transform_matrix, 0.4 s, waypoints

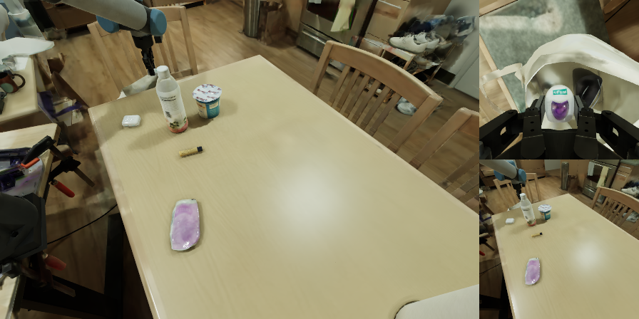R 500 610 -25, -1 0 -100, -35 -94 1, 36. Camera 355 -431 530, 31 55 -78, 87 -50 0
matrix: 0.937 -0.350 -0.010 0.500 -0.350 -0.937 -0.004 0.610 -0.008 0.007 -1.000 -0.025; gripper: 0.036

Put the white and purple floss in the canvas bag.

matrix: 0.936 -0.351 -0.007 0.502 -0.351 -0.936 -0.001 0.612 -0.006 0.003 -1.000 -0.031; gripper: 0.000
